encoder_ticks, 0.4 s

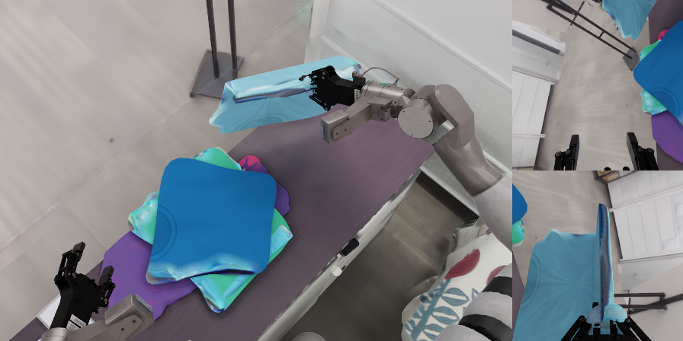R joints -13 53 25 -100 -18 -10 38, 514 -456 352, 91 19 -38, 41 -24 88, 9. L joints -44 61 47 -119 -9 20 -30, 491 82 409, 62 -66 -41, -63 -12 -77, 58. Camera 142 58 1195, 32 -32 -89, -71 -71 0
1896,2648,2337,915,1841,1935,2480,9,1542,2742,2583,689,1947,2272,1706,58

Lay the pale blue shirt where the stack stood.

1886,2651,2374,1020,1819,1849,2436,0,1542,2743,2582,690,1947,2272,1707,60
